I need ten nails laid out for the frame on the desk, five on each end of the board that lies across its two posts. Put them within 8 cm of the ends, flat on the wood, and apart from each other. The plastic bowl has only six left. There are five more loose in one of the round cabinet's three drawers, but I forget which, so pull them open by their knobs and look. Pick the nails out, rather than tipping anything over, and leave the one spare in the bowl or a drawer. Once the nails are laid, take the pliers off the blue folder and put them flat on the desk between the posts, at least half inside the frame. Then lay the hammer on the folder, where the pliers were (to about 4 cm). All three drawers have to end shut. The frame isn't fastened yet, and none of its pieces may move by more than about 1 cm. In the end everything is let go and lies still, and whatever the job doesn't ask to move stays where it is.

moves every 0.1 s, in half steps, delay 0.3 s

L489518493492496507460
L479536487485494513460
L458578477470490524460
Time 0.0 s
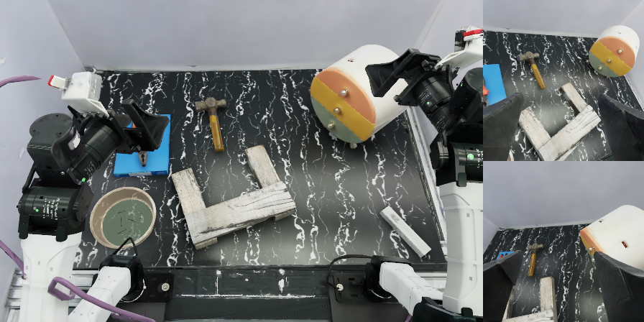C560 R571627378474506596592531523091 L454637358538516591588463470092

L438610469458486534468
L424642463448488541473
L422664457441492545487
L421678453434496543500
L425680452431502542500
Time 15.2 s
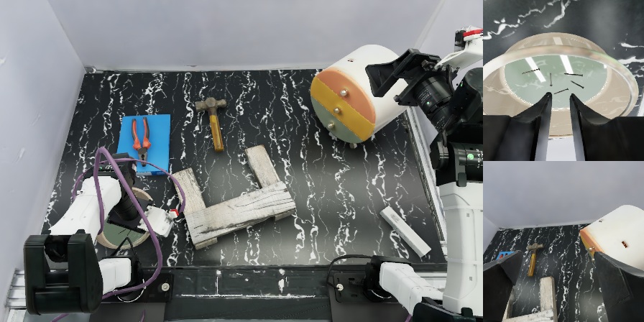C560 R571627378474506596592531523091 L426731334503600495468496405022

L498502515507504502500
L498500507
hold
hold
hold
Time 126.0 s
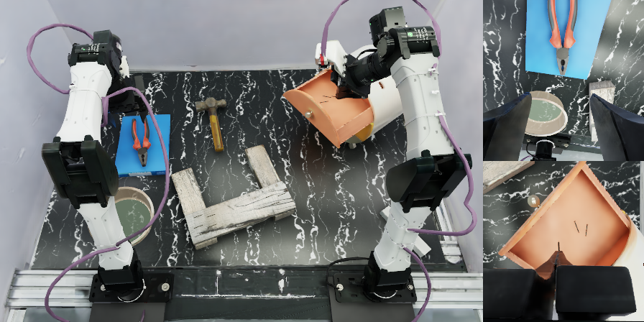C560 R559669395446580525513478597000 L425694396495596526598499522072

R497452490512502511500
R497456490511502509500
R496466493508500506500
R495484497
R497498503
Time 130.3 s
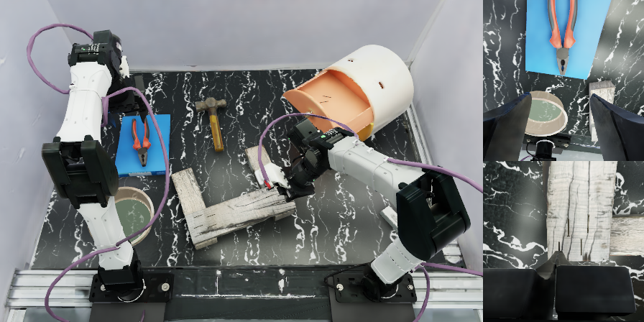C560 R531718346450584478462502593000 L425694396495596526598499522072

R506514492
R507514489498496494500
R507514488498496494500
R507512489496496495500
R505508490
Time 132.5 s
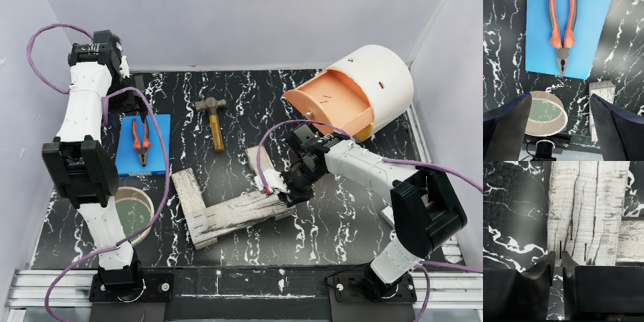C560 R531722345452584477460503592011 L425694396495596526598499522072

R468430472502506499500
R458396465504510499500
R470366497505526496500
R491354526501544491500
R524364558498560486507
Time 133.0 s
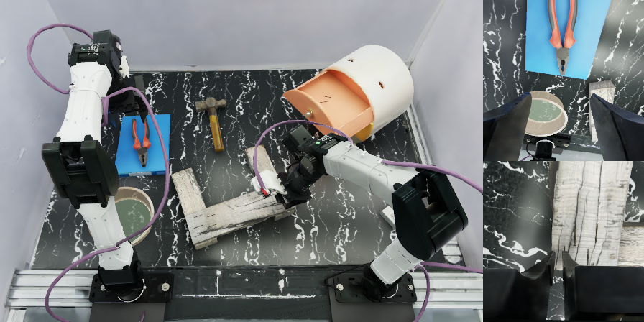C560 R528717342452585477460503592011 L425694396495596526598499522072

R544378570494570481507
R562396579492572480505
R566408585492570480500
R571420589495566483500
R574424592498562488500
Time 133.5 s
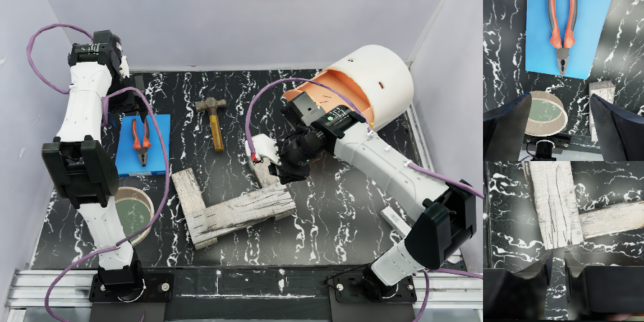C560 R525691352449586495485497599017 L425694396495596526598499522072

R577430596505556494500
R579434601510552497500
R580440605515548502500
R578444610518544505500
R576454613519540507500
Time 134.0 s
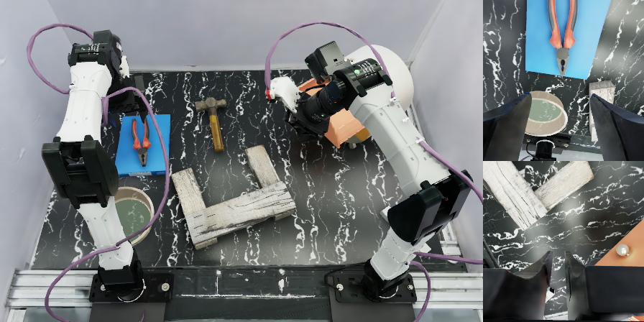C560 R536675372455588516524495597017 L425694396495596526598499522072

R575460615519536507500
R562498600507526502500
R550532587498516499500
R534562563486504494500
R525572547481498493500
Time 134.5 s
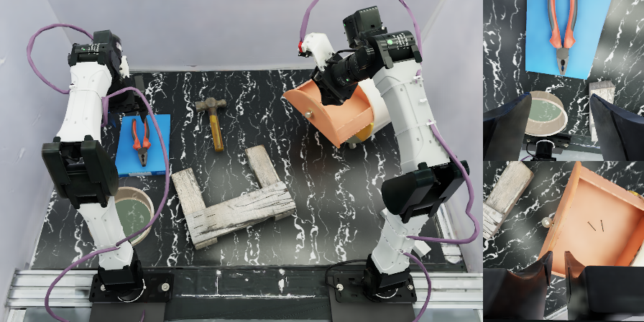C560 R551666393459583537549486586017 L425694396495596526598499522072

R517554528486494494500
R514534517493494496500
R508508506
R504492505
R501496510
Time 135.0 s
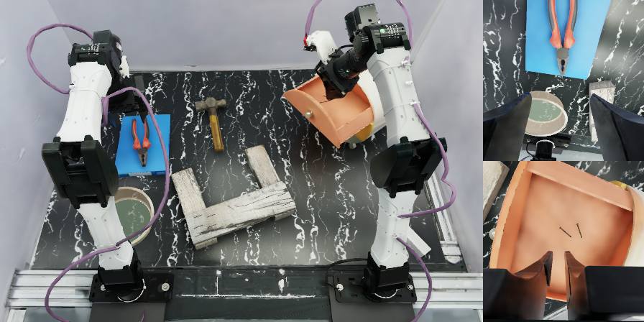C560 R557680405463588529552494585017 L425694396495596526598499522072

R500502515
R498508521
R496516528
R494522535
R493520538507498502500
R493514540509498501500
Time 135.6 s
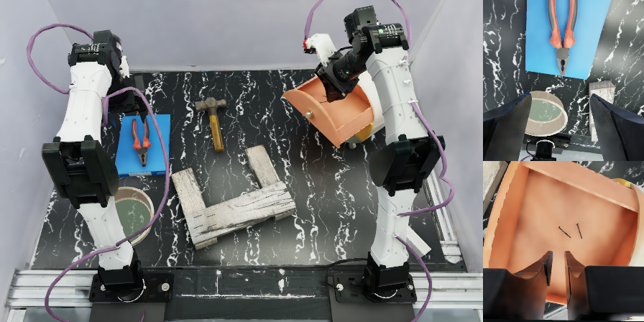C560 R557681405463589528552494585017 L425694396495596526598499522072

R493512538511498503500
R492512536511498501500
R492512536509498501500
R494508527507498502500
R497508524
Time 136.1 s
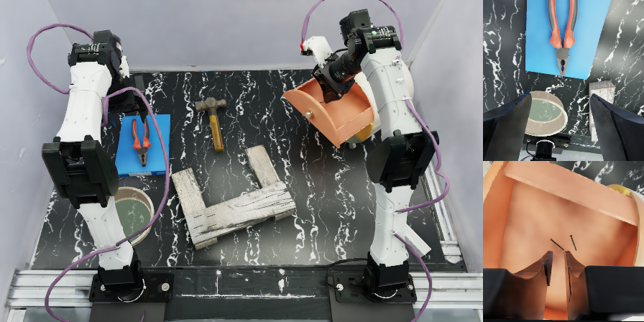C560 R557686409463589528552494585017 L425694396495596526598499522072

R497498518507498502500
R496492516509498501500
R496492514507498502500
R498494513507498502500
R499494509
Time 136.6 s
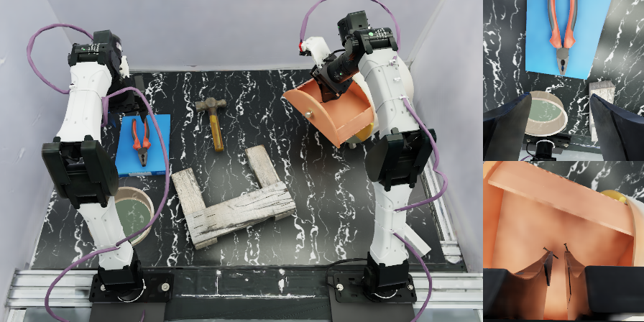C560 R557688411463588529552494585017 L425694396495596526598499522072

R499494509
R497496503
hold
hold
hold
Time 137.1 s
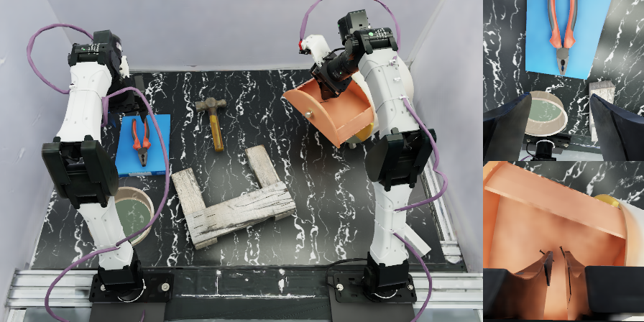C560 R556688413463587531551492586017 L425694396495596526598499522072

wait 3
R504500499
R507498502
R507498502
R507500502
R507508502498502499500
R505516503495502497500
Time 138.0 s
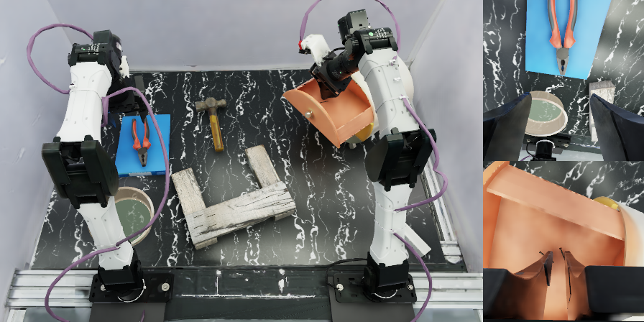C560 R556688413462587531550491586017 L425694396495596526598499522072

R506524505493502498500
R506530505491502499500
R506526505493502498500
R505516503
R505516503
R505516503
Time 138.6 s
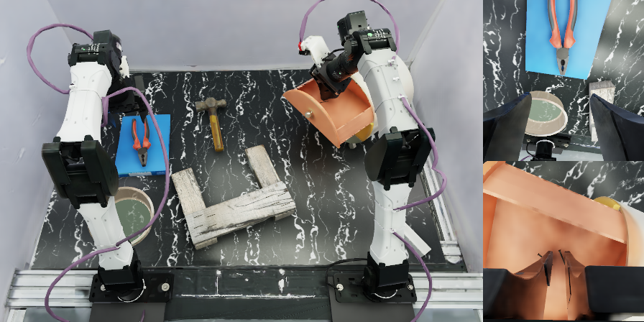C560 R556689414462587530550492586017 L425694396495596526598499522072

R505516503495500497500
R505516503495500497500
R505516503
R504516499495502497500
R504516499
R504516499
R506516498495502497495
R507514496495502497495
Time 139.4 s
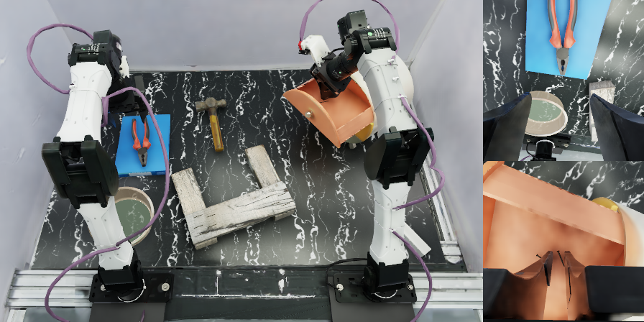C560 R556689414462587530550492586017 L425694396495596526598499522072

R507514496495502497492
R505512496496500499495
R505512496496500499488
R504512499496500499492
R504512499
R501512498
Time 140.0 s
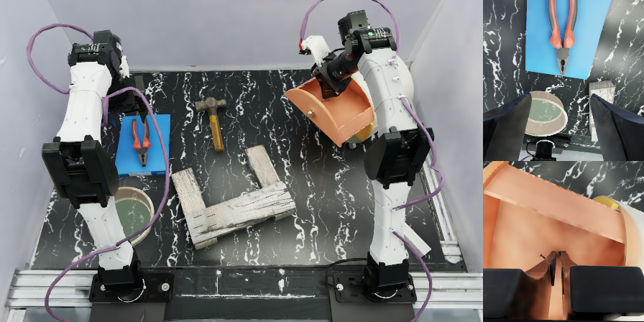C560 R557689414462588530551493586005 L425694396495596526598499522072

R501512498
R501512496
R503500489
R504486480
R505472469498500499499
R509456460
R510440451
R512424442502502499499
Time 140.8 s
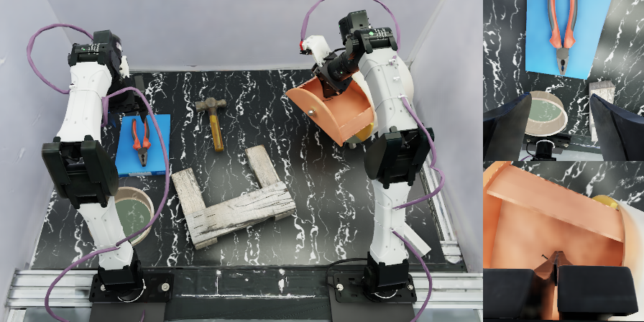C560 R557689414462588529550493586001 L425694396495596526598499522072

R510390443513504502499
R508358450529508506499
R505340455536510508499
R504340459538512509499
R503370470534512508499
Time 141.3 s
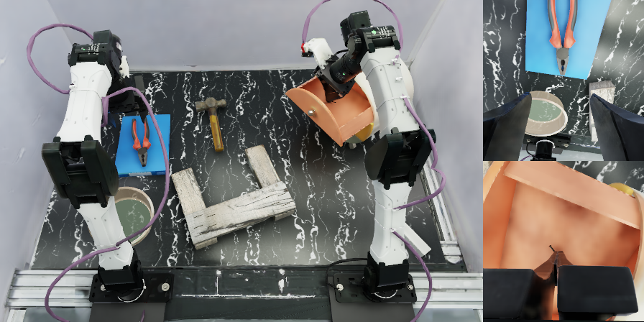C560 R558686409463589526550496586001 L425694396495596526598499522072

R504400478527510506499
R502424487520508504499
R503438491518506503499
R503444491516506504499
R503452491513506502499
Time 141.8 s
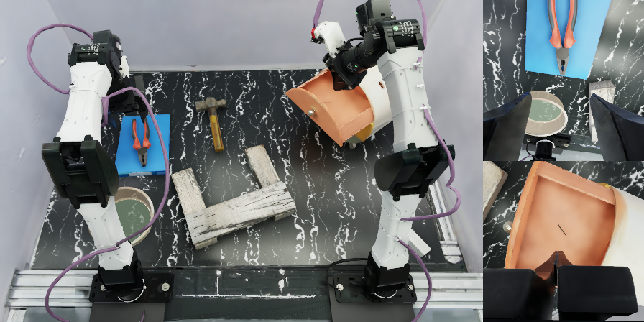C560 R558670404461584538553487584001 L425694396495596526598499522072

R503454489513506502499
R503454489513506502499
R503454491513504502499
R501460491513502502499
R499476498509502501499
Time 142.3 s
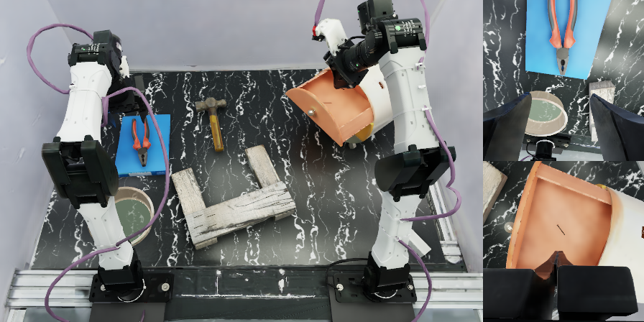C560 R558668404461583540554486583001 L425694396495596526598499522072

R499494504
R500510506
R500516506
R499516504
R499512504
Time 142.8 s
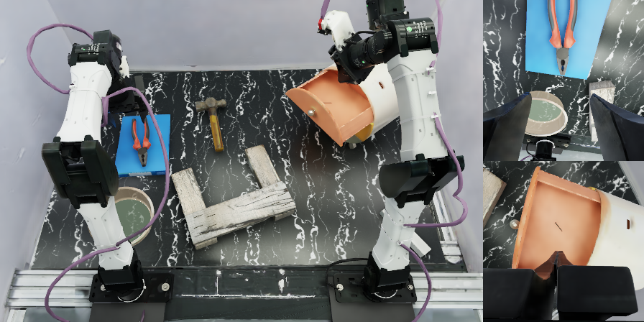C560 R559660402461579547556480580001 L425694396495596526598499522072

R499510504
R499510502
R499510502
R499508502
R499506502
R499506502
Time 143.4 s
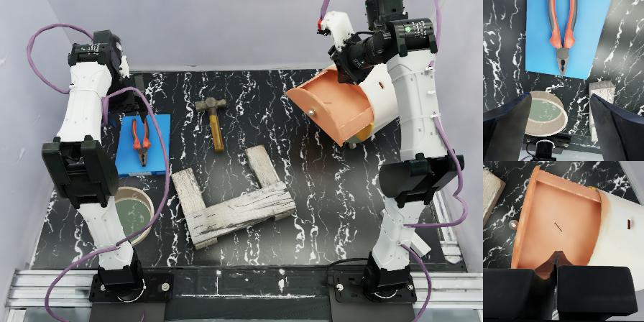C560 R559661403461579547556481580001 L425694396495596526598499522072

hold
hold
hold
hold
R487490485502498499499
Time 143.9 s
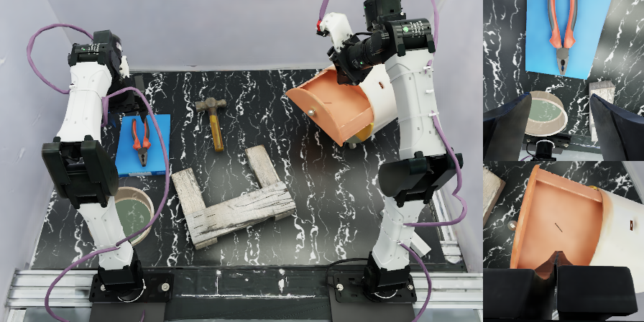C560 R559663403461580546556481580001 L425694396495596526598499522072

R475482472506496500499
R446486433506484500499
R420480395508472500499
R408490369506456498499
R409508367503444497499
R416550375494436495499
R416584383487432491499
R413604393486428494499
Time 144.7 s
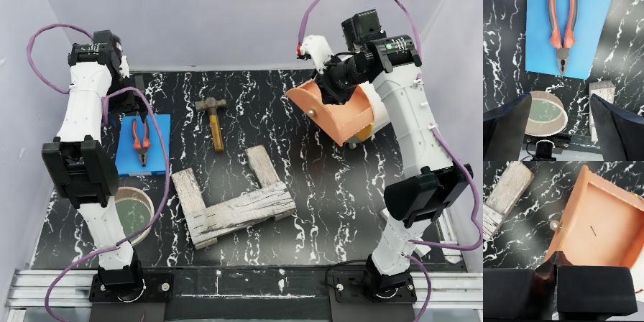C560 R546667385457583535541484590001 L425694396495596526598499522072

R411606400487426498499
R414608409490426503499
R415606421494428508499
R422606436495434510499
R430606448495440510499
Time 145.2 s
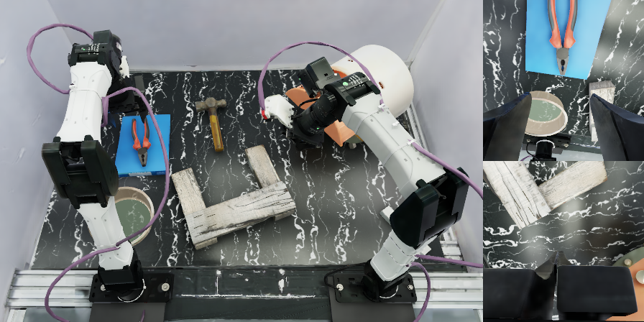C560 R533688366456590505504496600001 L425694396495596526598499522072

R449598472495454510499
R470592484494466508499
R489572497497476509499
R497558503497482509499
R501544504497486509499
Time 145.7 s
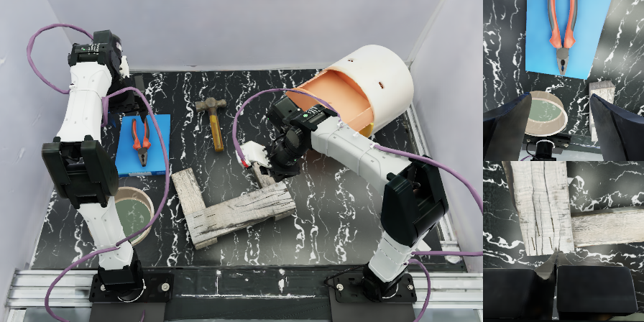C560 R523709356458590485470501595001 L425694396495596526598499522072

R505538503496490507499
R503524495495492506499
R498514488494494506499
R497506484493494504499
R499506482491496505499
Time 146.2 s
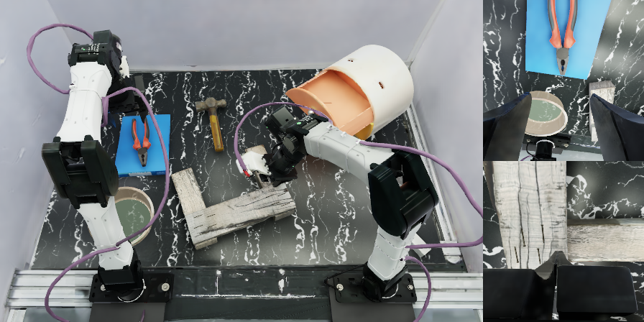C560 R523720358458589483462500593001 L425694396495596526598499522072

R500506481490496503499
R500506479490496503499
R503504482490496503499
R504504484492498500499
R505502488
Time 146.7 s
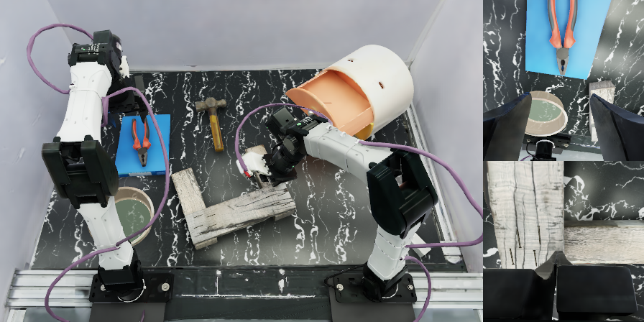C560 R522721359457589483461499592001 L425694396495596526598499522072

R504502493
R505500494
hold
hold
hold
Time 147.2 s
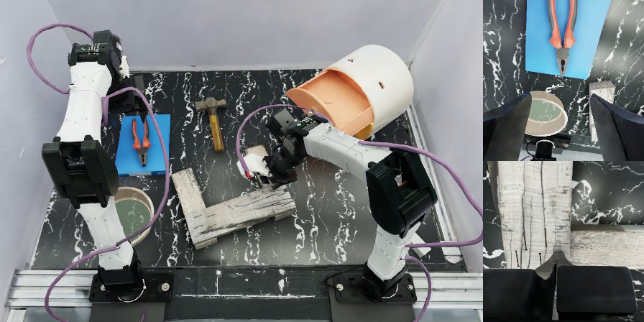C560 R523721357456587479460501592001 L425694396495596526598499522072

hold
hold
R499500502502500501514
R499500502502500501511
R499500502502500501509
R497498505
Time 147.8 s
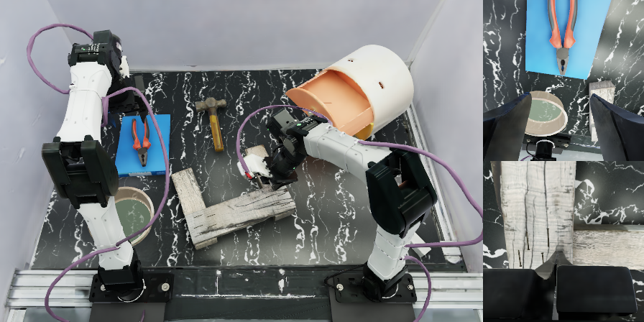C560 R523721357456587479460502592001 L425694396495596526598499522072

R497496505
R497496505
R499474504504504499500
R499452504503508495500
R509426514509536489500
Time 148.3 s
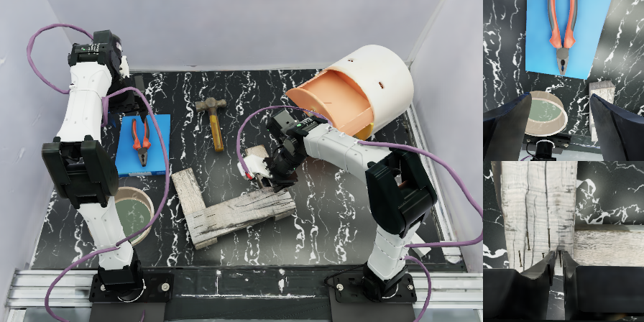C560 R523722356457587478460503592012 L425694396495596526598499522072

R514398525518562482500
R527396534524586476488
R530398537528600475488
R536414541528608475494
R541428546528616475500
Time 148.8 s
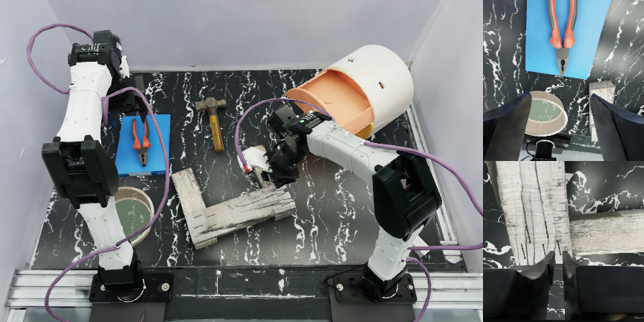C560 R524715358458590487474502597009 L425694396495596526598499522072

R544428549533618479500
R545422551537620484500
R547416551544618493500
R547408552549618497500
R549406552556616506500
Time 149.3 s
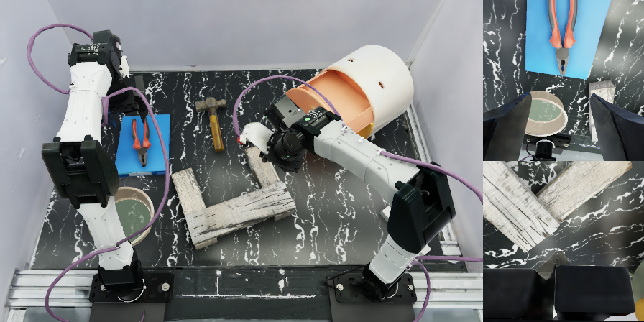C560 R528704363476595520531488594000 L425694396495596526598499522072

R547402552562614512500
R549402552568610519500
R547398552574608523500
R546398555580606528500
R543398558585604531500
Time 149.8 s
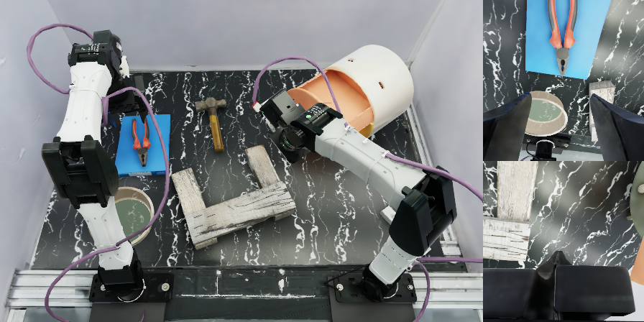C560 R534695370501588548579470553000 L425694396495596526598499522072

R543412558590600533500
R544424556593596536500
R550442556585580532500
R558460553573564526500
R566460559555544517500
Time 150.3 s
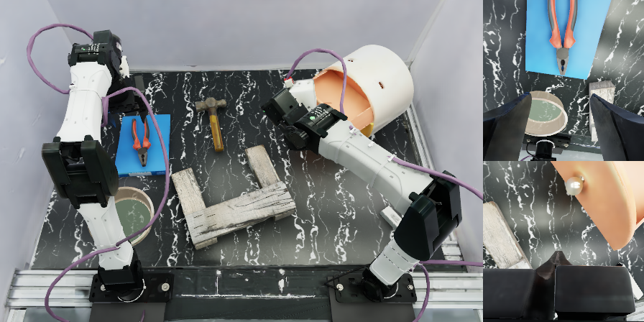C560 R540687378526568569596473491000 L425694396495596526598499522072

R575454567543530512500
R580448572535520506500
R580448570528512502500
R574452570521506500500
R572458570518502499500
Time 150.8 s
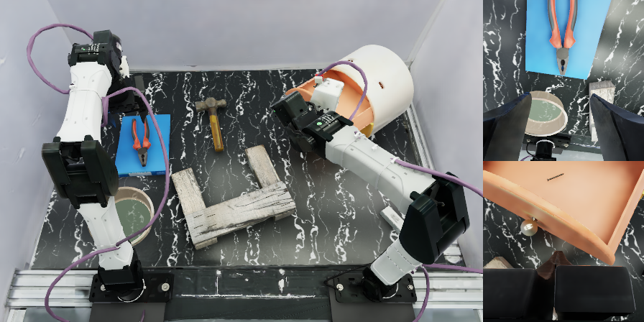C560 R552687389540553575590492457000 L425694396495596526598499522072

R571462568516500499500
R569466567514500498500
R557468558514498498500
R545470551513500496500
R530474543511500496500
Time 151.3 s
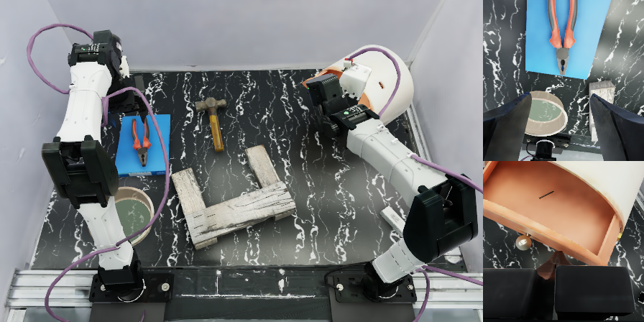C560 R566685399542550576589494454000 L425694396495596526598499522072

R522480537510500497500
R514480531510502497500
R508476525510502499500
R505474522512504498500
R504472520512504498500
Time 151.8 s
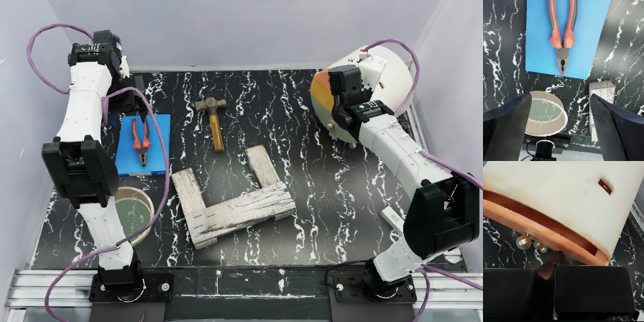C560 R573685404541550577590495456000 L425694396495596526598499522072

R504472520512504498500
R504472520512504498500
R503472518512504498500
R504476513510506499500
R506482506508506498500
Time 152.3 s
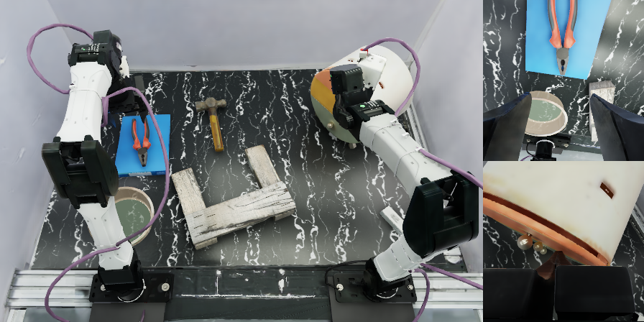C560 R574685405540550577590494457000 L425694396495596526598499522072

R507490502503506497500
R508496498
R506500498
R505500496
R505500496
